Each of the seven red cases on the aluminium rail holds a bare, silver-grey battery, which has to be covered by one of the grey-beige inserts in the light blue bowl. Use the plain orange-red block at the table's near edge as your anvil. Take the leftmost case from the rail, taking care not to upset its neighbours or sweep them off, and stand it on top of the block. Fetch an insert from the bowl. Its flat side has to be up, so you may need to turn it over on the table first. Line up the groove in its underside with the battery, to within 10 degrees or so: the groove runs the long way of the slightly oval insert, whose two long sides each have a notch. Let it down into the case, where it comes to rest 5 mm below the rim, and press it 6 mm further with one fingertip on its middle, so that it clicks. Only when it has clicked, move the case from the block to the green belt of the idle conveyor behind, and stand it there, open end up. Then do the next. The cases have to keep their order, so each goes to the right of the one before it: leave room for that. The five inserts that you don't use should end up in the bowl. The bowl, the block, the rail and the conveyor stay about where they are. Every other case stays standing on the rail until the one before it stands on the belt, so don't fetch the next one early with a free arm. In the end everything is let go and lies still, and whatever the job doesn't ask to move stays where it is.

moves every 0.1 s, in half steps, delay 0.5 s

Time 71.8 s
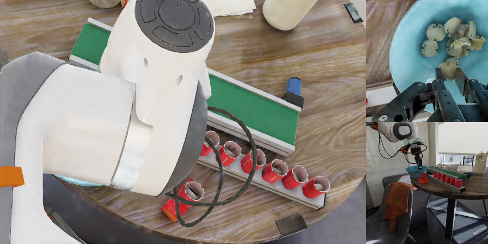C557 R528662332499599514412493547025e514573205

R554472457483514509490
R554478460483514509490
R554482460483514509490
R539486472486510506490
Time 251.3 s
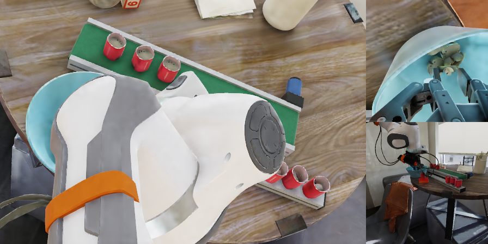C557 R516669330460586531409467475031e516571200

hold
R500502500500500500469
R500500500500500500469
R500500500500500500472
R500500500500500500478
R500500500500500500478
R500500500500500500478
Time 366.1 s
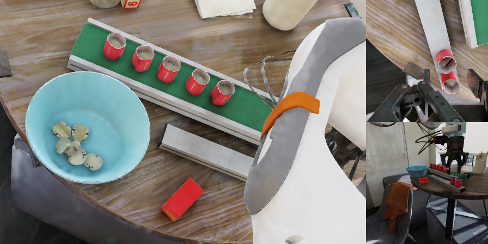C557 R604658323502600497554502584055e530588228

hold
R496498499
R496496499
R499496499
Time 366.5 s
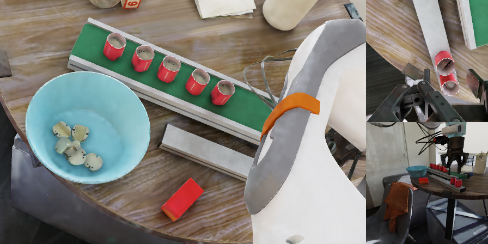C557 R603659324501600499554501584055e530588228

hold
hold
hold
hold
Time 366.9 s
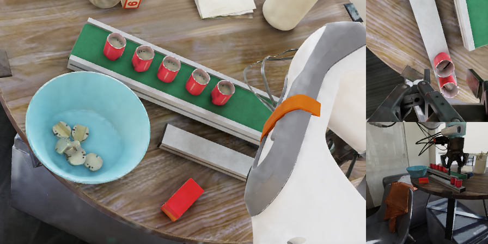C557 R603659324501600500555500583055e530588228

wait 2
R501508501
R501516501
R501526501
R503530500
R503526500
R503524500
R503522503
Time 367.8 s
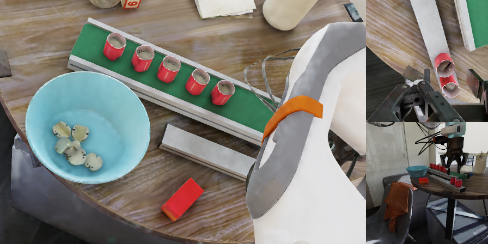C557 R603659324500600500555500583055e530587227

R503518503
R503518503
R503520503
R503520503
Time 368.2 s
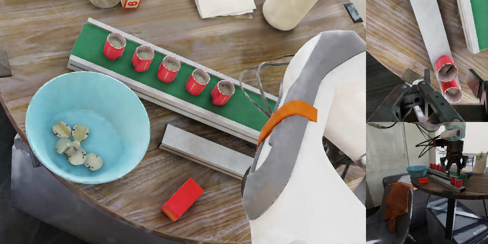C557 R603663324500600500556500583055e530587228

R503518503
R501514504
R503508506
R503506506
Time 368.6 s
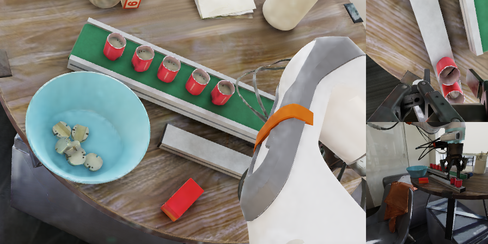C557 R603665323500600500556500583055e530587228

R503504506
R504504504
R504504504
R504504504
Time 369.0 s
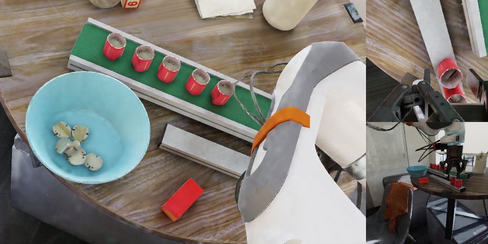C557 R603667323500600500556500583055e530587228

R503504503
R503500503
hold
R503496503
R503496503
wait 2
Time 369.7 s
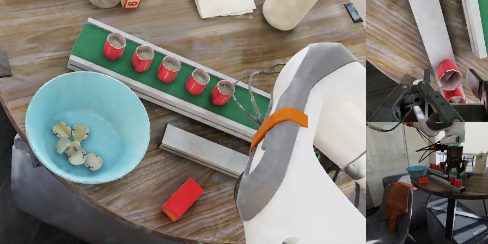C557 R603668324500600500556500583055e530588228

hold
hold
hold
hold
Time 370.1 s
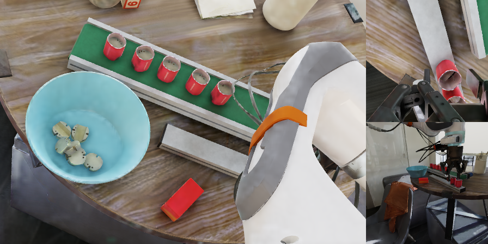C557 R603667324501600500556499583055e530588228

hold
R499500496499500501460
R499500496499500501460
R499500496499500501460
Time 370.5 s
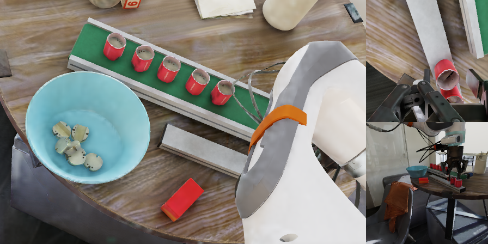C557 R603667324501600500555499583055e530588229

R499500499500500500460
R499500499500500500468
R499500499500500500471
R499500499500500500471
R499500499500500500471
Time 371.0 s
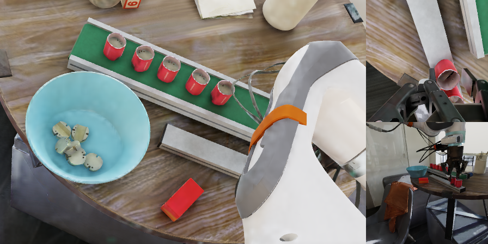C557 R603667324501600500555500583032e530588229

hold
hold
hold
hold
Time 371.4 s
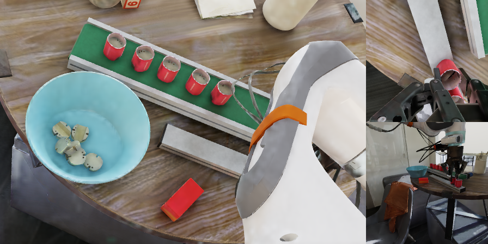C557 R603667324501600500555500583030e530588229

R499492499
R499484499
R499468499
R499454499
R487446496500496500490
R477446492500492500490
R452450483500482500490
R432454475500474500490
R440468472499478499490
R429478464499478499490
R422486457497476497490
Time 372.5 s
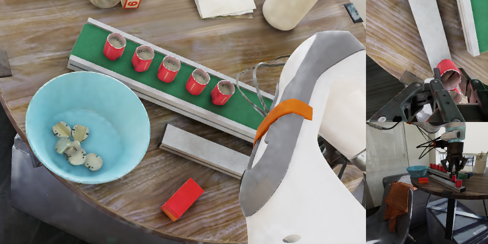C557 R602662324500600500554500584030e529587227

R415490455499474496490
R405494457500474497490
R402496459503474497490
R409500461504474496490
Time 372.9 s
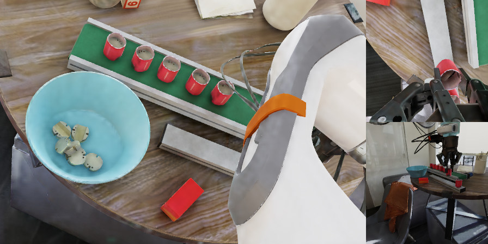C557 R593656324499600501545500589030e526583223

R411506459504474496490
R411510459504474496490
R435510466504480496490
R440512469504482496490
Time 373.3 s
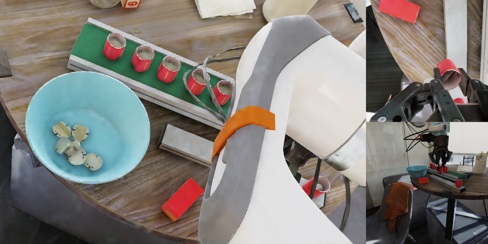C557 R580654320498600498534502594030e523578216

R449514472506484494490
R463514478504488493490
R466516480504490493490
R472518483504492493490
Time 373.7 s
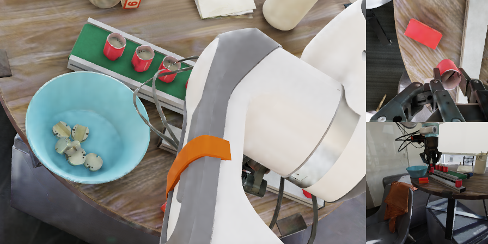C557 R567655316498600498523502597030e520574208

R477516486506494494490
R484516487504496493490
R489516489504498493490
R491514492504498493490
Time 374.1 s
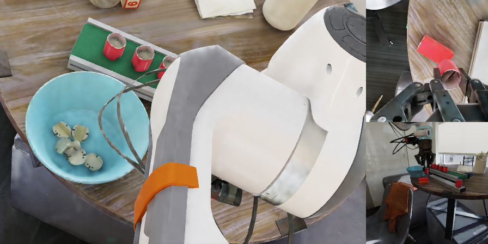C557 R560657314498600498518502598030e520573203

R494516494504498493490
R497516494504500493490
R499510496504500493490
R500510497504500493490
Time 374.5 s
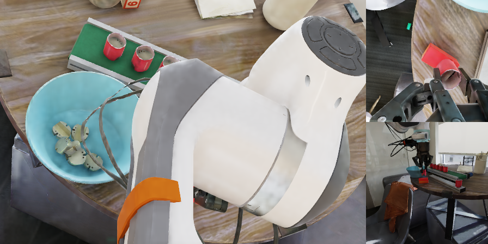C557 R557660312497600498515502599030e519572202

R500508497504500493490
R500506497504500493490
R500504497504500493490
R501500499504500493490
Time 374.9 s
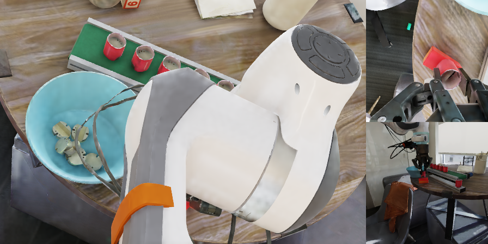C557 R557663312497600498515502599030e519572201

R501498499504500493490
R501498499504500493490
R501498499504500493490
R499498496503500494490
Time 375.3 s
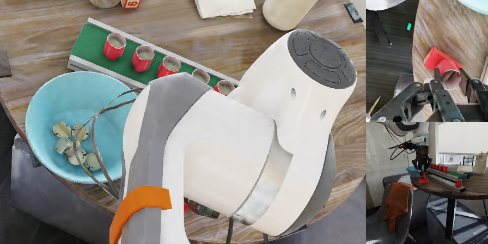C557 R557664312497600498515502599030e519572201

R497498497
R497498497
hold
hold
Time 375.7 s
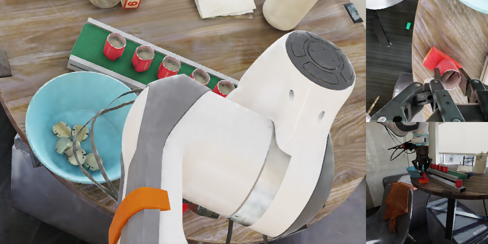C557 R557664312499600499515501599030e519572201

hold
hold
hold
R501502501500500500525
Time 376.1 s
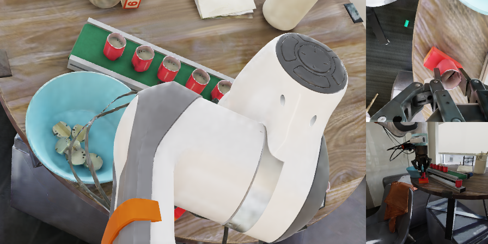C557 R556664312500600500515500599030e519571200

R501502501500500500525
R501502501500500500525
R501502501500500500517
R501502501500500500508
hold
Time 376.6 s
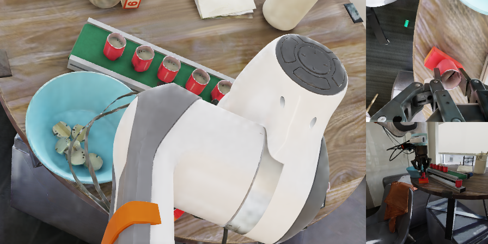C557 R556664311500600500515500599030e519571199

hold
hold
hold
hold
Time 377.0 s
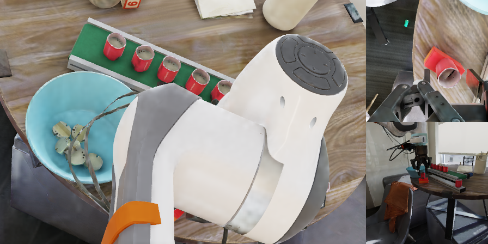C557 R556664311500600500515500599055e519571199

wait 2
R501492501
R501484501
R501468501
R501452501
R499446499499498501500
R496446496497494500500
R490454493494484500500
R486462494494474500500
R479470496493462499500
R477474497492454497500
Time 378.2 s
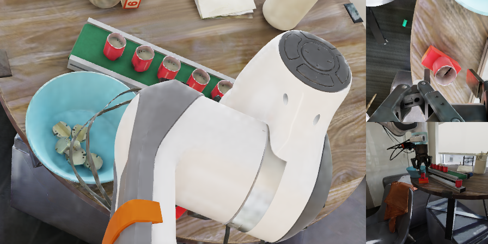C557 R557661313501600501515498599055e519571199

R475478497492448497500
R476478499490444499500
R476480499490444499500
R476482499489444497500
